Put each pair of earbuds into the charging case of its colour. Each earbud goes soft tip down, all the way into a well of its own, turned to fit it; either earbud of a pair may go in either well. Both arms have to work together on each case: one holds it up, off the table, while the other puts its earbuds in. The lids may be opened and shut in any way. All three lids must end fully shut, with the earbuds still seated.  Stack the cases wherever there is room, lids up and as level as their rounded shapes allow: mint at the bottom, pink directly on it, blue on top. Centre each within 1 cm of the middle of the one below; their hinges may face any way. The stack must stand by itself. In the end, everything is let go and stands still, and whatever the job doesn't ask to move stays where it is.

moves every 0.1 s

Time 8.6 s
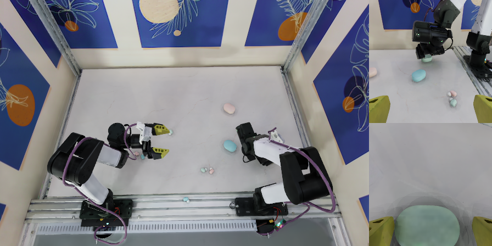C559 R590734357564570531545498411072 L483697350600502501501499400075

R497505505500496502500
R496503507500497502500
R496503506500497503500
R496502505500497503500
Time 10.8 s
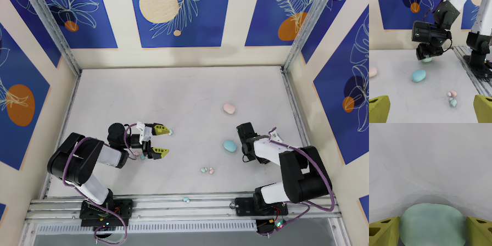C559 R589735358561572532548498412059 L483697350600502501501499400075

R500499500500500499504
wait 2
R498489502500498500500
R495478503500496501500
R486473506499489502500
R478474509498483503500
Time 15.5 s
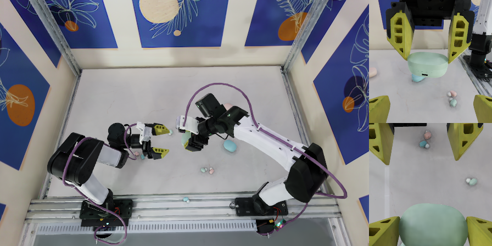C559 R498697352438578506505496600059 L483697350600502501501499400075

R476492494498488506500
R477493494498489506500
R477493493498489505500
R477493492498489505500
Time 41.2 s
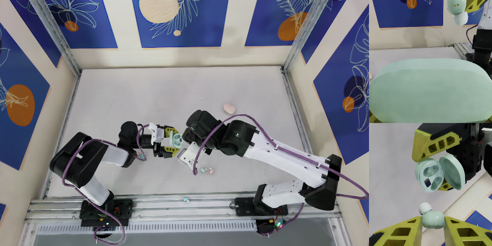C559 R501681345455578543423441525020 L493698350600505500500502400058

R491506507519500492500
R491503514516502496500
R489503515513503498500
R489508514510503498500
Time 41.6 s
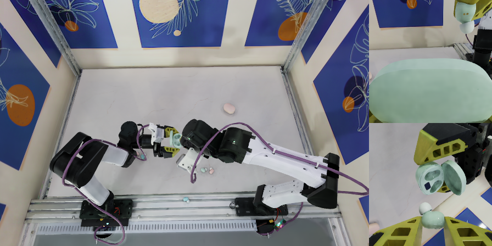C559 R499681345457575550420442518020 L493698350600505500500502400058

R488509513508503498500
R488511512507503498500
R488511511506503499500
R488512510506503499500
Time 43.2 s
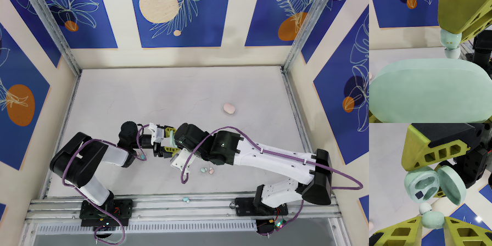C559 R495685348459572556420442516020 L493698350600505500500502400058

hold
R501502499
R501502499
hold
hold
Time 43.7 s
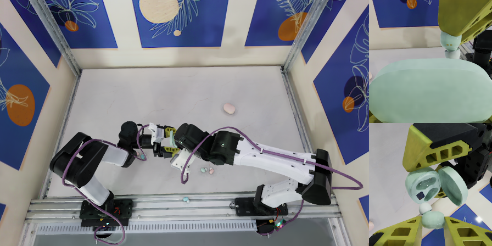C559 R495686348459572556420442516020 L493698350600505500500502400058

hold
R497504499
R495507499
R494509499
R493508500
R494504501
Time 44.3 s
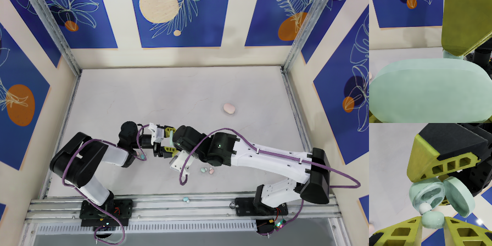C559 R494689347460573555419444516020 L493698350600505500500502400058

R494503501
R495504501
R495506500499501502500
R496505501
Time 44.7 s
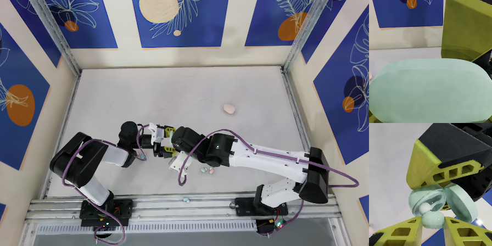C559 R493690348460573555419444515020 L493698350600505500500502400058

R496502501
R497501500
hold
hold
hold
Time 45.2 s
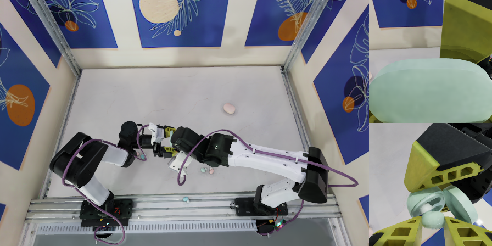C559 R492691348459573555419443515020 L493698350600505500500502400058

hold
R498500500499502503500
R499500500499502503500
hold
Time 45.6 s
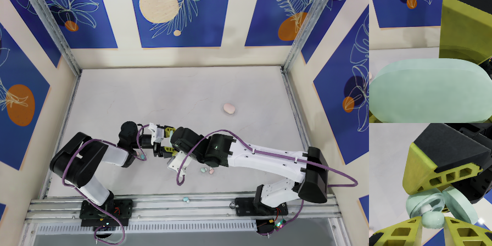C559 R492691348459573555420442517020 L493698350600505500500502400058

hold
R499498500
hold
hold
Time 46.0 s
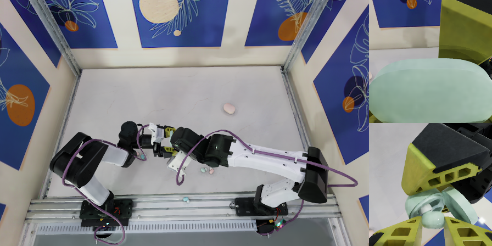C559 R492691348459572555421441518020 L493698350600505500500502400058

R500499500500499500514
R500498500500499500507
hold
R499498500
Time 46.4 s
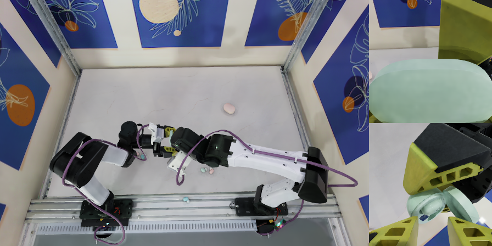C559 R492691348459572556421442518027 L493698350600505501500502400058

R499498500
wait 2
R501497499
R502495498
R506490494500501501509
R509484490499502501509 L501500499
R514483488496507505505 L500499494499503500490
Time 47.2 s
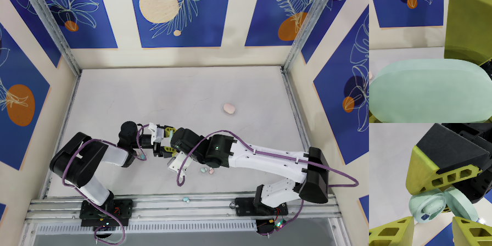C559 R492691346459573555421442518035 L493698350600505500500502400058

R518483487493512508500 L500499489499506499490
R523486490491517511500 L499497478498512498490
R524490492489520512500 L498496469497516498490
R524495493488523513500 L498499473496514499490
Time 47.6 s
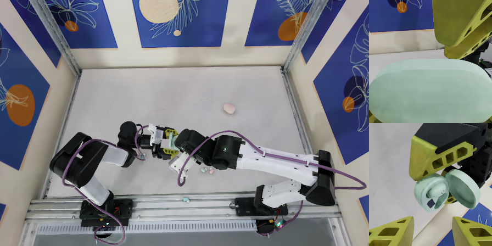C559 R497687344458573554431436533035 L493696346600503491491503400058

R524501494487524513500 L498503481496509500490
R524505494487524512500 L498504488496505500490
R525508494486524511500 L499506492496503501490
R524509494486525511500 L499507494495502501490
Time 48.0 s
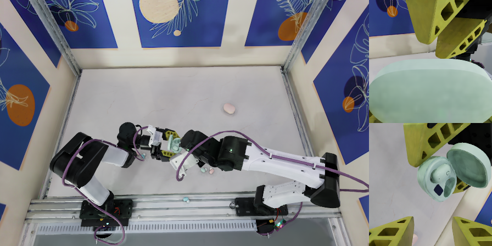C559 R501687342459574554449433554035 L493695343599501486486504401058

R523509495487525512500 L499508495495501502490
R522509495487525512500 L499508496495501502490
R521509496487525512500 L500507498496501502490
R519509496487526512500 L500505499497500501490
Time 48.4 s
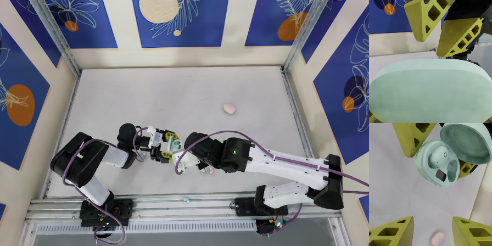C559 R504689341461575553471436571035 L493696342599502485485501401058

R519510497487526512500 L500504500
R519511497487526512500 L500502500
R519511497488526512500
R517510497488526513500
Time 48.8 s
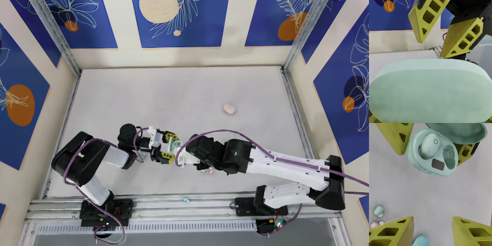C559 R507692340463577552496443582035 L493697341599502484484499401058

R516511498488526513500
R515511498488526513500
R514511498488526513500
R513510499488526513500
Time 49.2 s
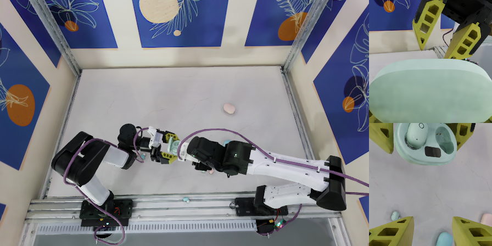C559 R509696339465578552522453586035 L493697341599502484484499401058

R513510499488527513500
R512511499488527513500
R512512499488527513500
R511513500488527513500
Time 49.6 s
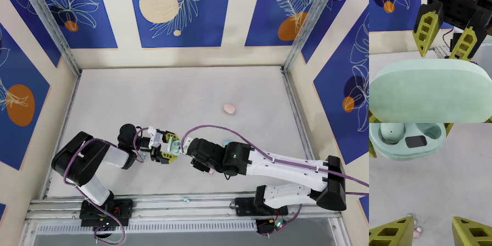C559 R510699338467580550546467582035 L493697341599502484484499401058

R511513500488527513500
R509513500489527513500
R508513500489526513500
R507513501489527513500
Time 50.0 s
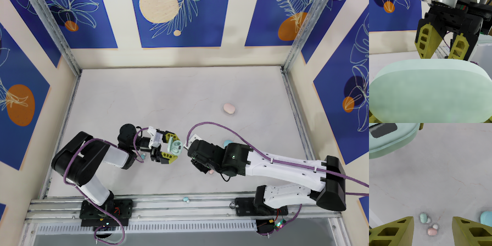C559 R511702337470582549567482572035 L493697341599502484484499401058

R506514501488527513500
R506514501488527513500
R506516500488527512500
R506517500488527511500
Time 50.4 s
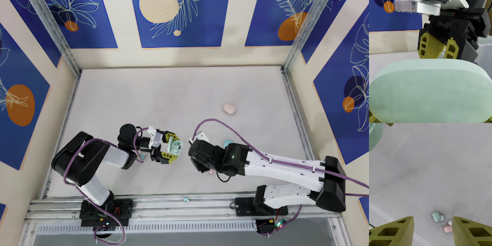C559 R512705337470583547584499555035 L493697341599502484484499401058

R506518500488527510500
R507519500487527510500
R507520499487527509500
R507519499487527509500
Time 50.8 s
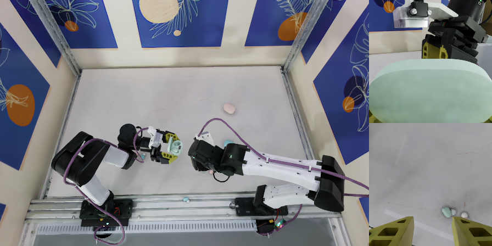C559 R512709336472586543594514533035 L493697341599502484484499401058

R507519498487527509500
R508518498488526508500
R508518498488523506500
R508516498490520505500
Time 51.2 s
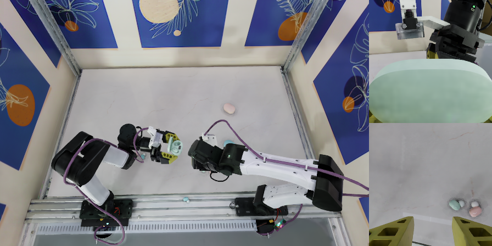C559 R513713336473588540596525509035 L493697341599502484484499401058

R508515498490519504500
R509515498490519504500
R508515498490519503500
R509514498493514501500
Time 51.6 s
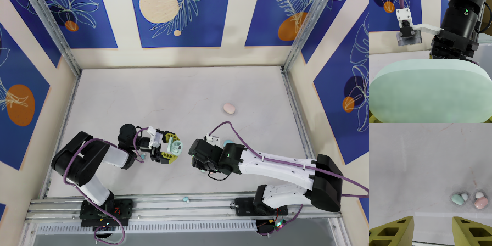C559 R513715335474589536595531492035 L493697341599502484484499401058

R508511498495509499500
R508509499497506498500
R507507500498504497500
R508507500499504497500
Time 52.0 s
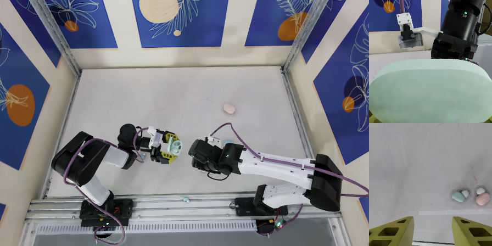C559 R513716335474590535594532487035 L493697341599502484484499401058

R508507500499503497500
R508506501499503497500
R506504501499502497500
R505503501
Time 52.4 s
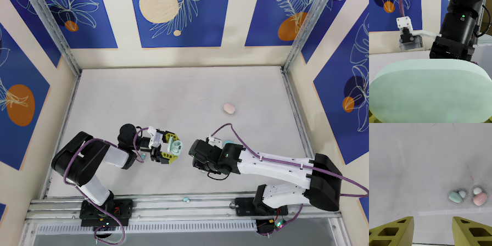C559 R514717335475591535594531484035 L493697341599502484484499401058

R504502500
R504501499
R503500499
R503500500
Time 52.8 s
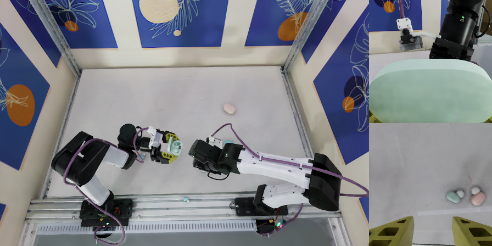C559 R514717335477591534594530484035 L493697341599502484484499401058

hold
hold
hold
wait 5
R500503499497507502500
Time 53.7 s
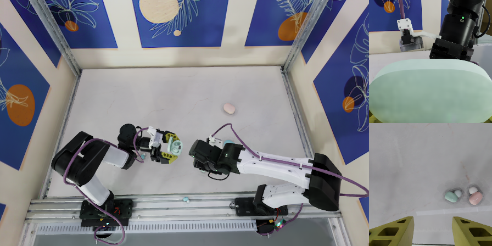C559 R515717335477591534594530483035 L493697341599502485485499401058

R502507498494514504500
R503510496490520506500
R504513494488522507500
R504516490486523507500
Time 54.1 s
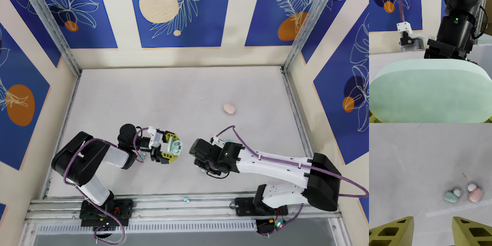C559 R516719335479592533588532465035 L493697341599502485485499401058

R504518487484524507500
R502518487483524507500
R502519487483523507500
R501519488486517506500
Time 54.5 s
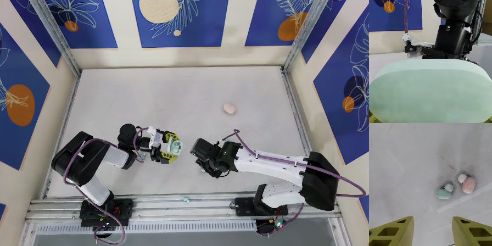C559 R518723334482595527576531442035 L493697341599502485485499401058

R499518489490511505500
R495515492493507505500
R493513494494505505500
R492513495495503504500
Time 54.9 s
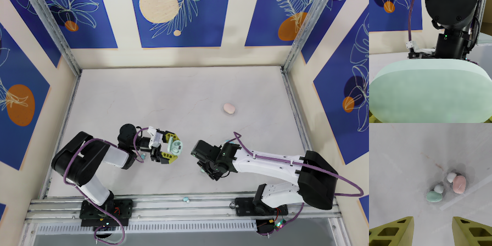C559 R519727333483596524571528435035 L493697341599502485485499401058

R493513495495503504500
R494512495496502504500
R494508495496501504500
R494505495496501504500
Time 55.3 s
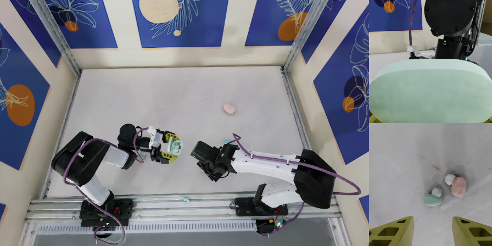C559 R518729333483596523569528433035 L493697341599502485485499401058

R494504495497500504500
R495504495497500503500
R495504495497500503500
R496503495497500502500
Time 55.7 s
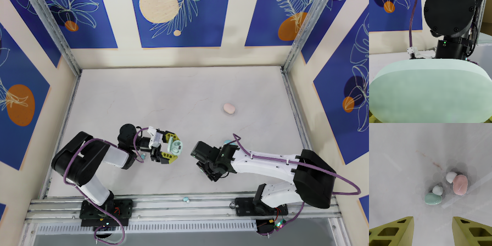C559 R518730332481596522568529433035 L493697341599502485485499401058

R497502496
R498501497
hold
hold
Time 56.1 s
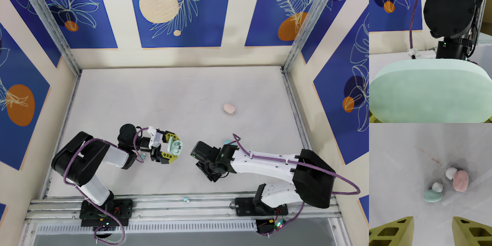C559 R517730332480596520568528432035 L493697341599502485485499401058

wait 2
R500506502
R499512504
R499511504
R497510504500498501500
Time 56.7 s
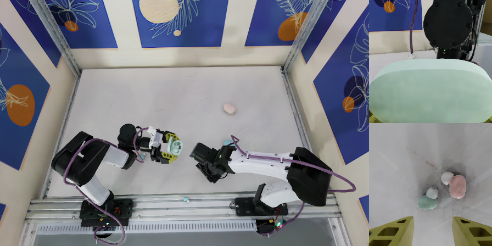C559 R517733332482596519568526431035 L493697341599502485485499401058

R496507506
R496506505
R497506504
R496506504502497500500
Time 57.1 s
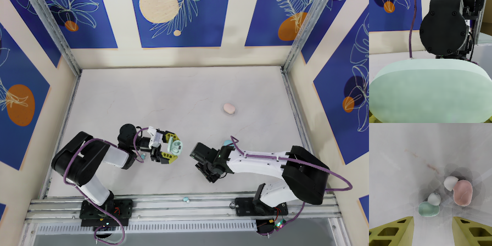C559 R517736333481596519567527431035 L493697341599502485485499401058

R497505504
R498506504
R498506504
R498504504
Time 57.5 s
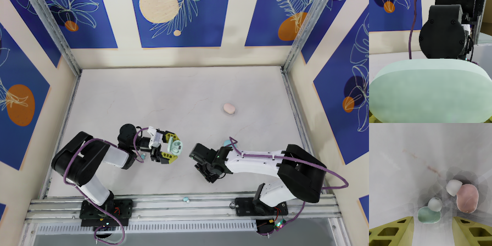C559 R516738333481596519567527431035 L493697341599502485485499401058

R499502504
R499500504
R499500504
R500500503
